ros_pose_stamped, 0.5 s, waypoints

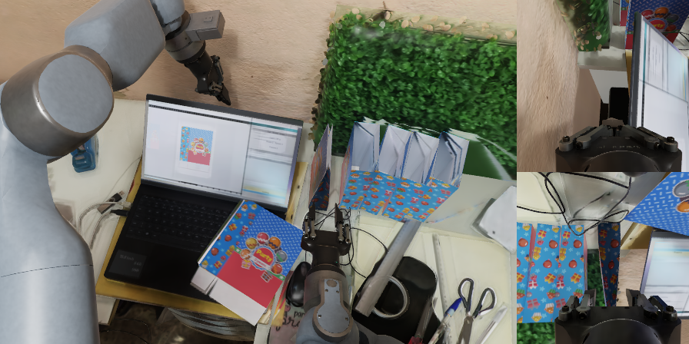R 479 -18 143, 94 5 -35, -6 100 1, 43. L 680 229 182, 8 -35 -93, -100 -6 -7, 0. Camera 98 55 930, 48 9 -87, 18 -98 0
right_pose: {position: {x: 0.4795, y: -0.0176, z: 0.1426}, orientation: {x: -0.020, y: 0.820, z: 0.020, w: 0.571}}
right_gripper: {position: 0.0425}
left_pose: {position: {x: 0.6800, y: 0.2292, z: 0.1817}, orientation: {x: 0.713, y: -0.678, z: 0.151, w: 0.098}}
left_gripper: {position: 0.0000}

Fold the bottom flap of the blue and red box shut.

right_pose: {position: {x: 0.4796, y: -0.0174, z: 0.1428}, orientation: {x: -0.020, y: 0.820, z: 0.019, w: 0.572}}
right_gripper: {position: 0.0440}
left_pose: {position: {x: 0.6669, y: 0.2283, z: 0.1852}, orientation: {x: 0.713, y: -0.678, z: 0.151, w: 0.097}}
